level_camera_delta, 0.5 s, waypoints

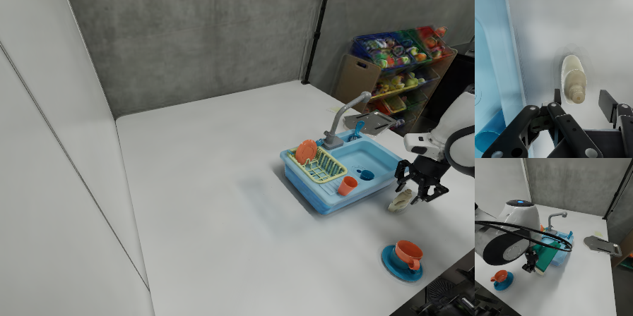R 541 560 472, -2 100 -1, 37 0 -93, 52. Camera 640, 1 66 75, 100 -2 0

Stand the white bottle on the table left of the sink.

R505538505500501498499
